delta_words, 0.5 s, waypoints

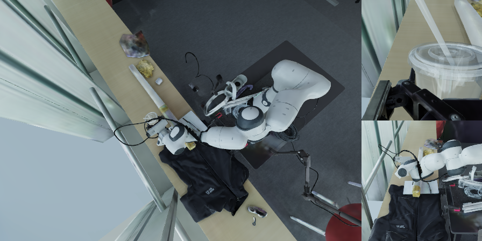R -208 996 304, -59 38 71, 77 1 64, 83. Camera 1102, 0 96 28, 100 0 0

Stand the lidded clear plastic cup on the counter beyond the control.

R right 3 up 9 near 6 tipaway 5 ccw 1 tipleft 3 close 1
